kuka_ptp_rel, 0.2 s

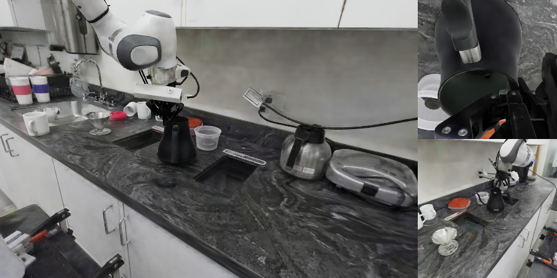R joints -2 -2 5 -140 22 152 -45, 542 45 141, 25 18 -95, -47 88 5, 6. Camera 16 -470 380, 79 49 -38, 55 -83 7

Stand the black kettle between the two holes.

PTP_REL {A1 -0.02, A2 -0.01, A3 0.00, A4 -0.03, A5 0.02, A6 0.01, A7 -0.05}
GRIP(0.0)
